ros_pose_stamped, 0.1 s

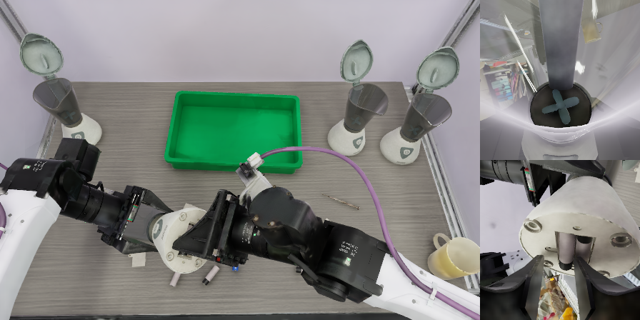R 155 85 311, 33 85 -42, 6 -46 -88, 32. L 202 142 242, -5 -72 -70, 90 -33 27, 61. Camera -3 7 850, 50 -1 -86, -1 -100 1
right_pose: {position: {x: 0.1552, y: 0.0846, z: 0.3113}, orientation: {x: -0.840, y: 0.061, z: -0.158, w: 0.515}}
right_gripper: {position: 0.0325}
left_pose: {position: {x: 0.2024, y: 0.1422, z: 0.2418}, orientation: {x: 0.782, y: 0.486, z: -0.228, w: 0.316}}
left_gripper: {position: 0.0610}

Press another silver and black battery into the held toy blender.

right_pose: {position: {x: 0.1427, y: 0.0625, z: 0.3255}, orientation: {x: -0.849, y: 0.057, z: -0.152, w: 0.503}}
right_gripper: {position: 0.0344}
left_pose: {position: {x: 0.2022, y: 0.1427, z: 0.2434}, orientation: {x: 0.781, y: 0.484, z: -0.230, w: 0.321}}
left_gripper: {position: 0.0207}
